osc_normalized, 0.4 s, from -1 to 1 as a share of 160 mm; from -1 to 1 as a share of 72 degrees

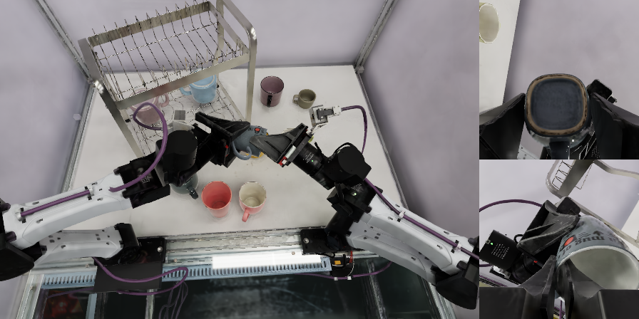R 170 -64 345, 61 75 25, 48 -10 -87, 8. L 203 -30 316, 74 -63 -22, 17 -13 98, 62. Camera -155 -4 857, 47 -3 -88, -6 -100 0

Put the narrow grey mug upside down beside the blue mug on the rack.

[-0.002, -0.001, 0.000, 0.002, -0.001, -0.001, 1.00, 0.002, 0.001, -0.003, 0.000, 0.000, 0.000, 0.06]
